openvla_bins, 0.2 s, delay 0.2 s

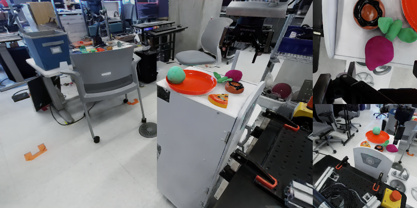R 293 -156 547, 0 82 57, -84 -31 45, 88. Camera 265, 0 -82 -57

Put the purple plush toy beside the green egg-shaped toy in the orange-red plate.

128 140 136 128 128 128 255
